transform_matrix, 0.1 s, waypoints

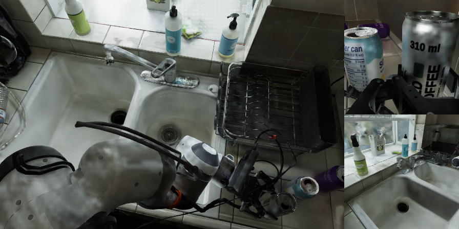R 350 -538 77, -27 -95 -15, -96 28 0, 58. Camera 184 -258 828, 45 13 -88, 27 -96 0
matrix: -0.043 -0.961 -0.274 0.350 -0.149 0.277 -0.949 -0.538 0.988 0.000 -0.155 0.077; gripper: 0.058

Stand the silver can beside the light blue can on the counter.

matrix: -0.043 -0.961 -0.275 0.350 -0.154 0.278 -0.948 -0.536 0.987 0.002 -0.159 0.077; gripper: 0.057
